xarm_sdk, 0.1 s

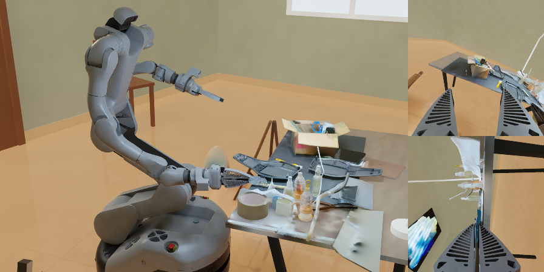R 471 -185 13, 99 11 7, 7 0 -100, 8. L 217 261 209, 93 0 -35, 12 -95 29, 119. Base. Camera 836 -1864 824, -29 89 -34, 95 31 0
right.set_servo_cartesian([470.7, -185.0, 13.2, -86.2, -0.6, -83.8])
right.set_gripper_position(57)
left.set_servo_cartesian([216.9, 261.5, 208.6, 140.5, -62.6, 43.2])
left.set_gripper_position(844)
base.move(0.0, 0.0, 0.0)

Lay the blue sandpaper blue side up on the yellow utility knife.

right.set_servo_cartesian([469.0, -193.2, 21.1, -93.0, -2.1, -78.3])
right.set_gripper_position(0)
left.set_servo_cartesian([217.0, 261.3, 208.7, 140.4, -62.6, 43.2])
base.move(-0.1, -0.2, 0.0)
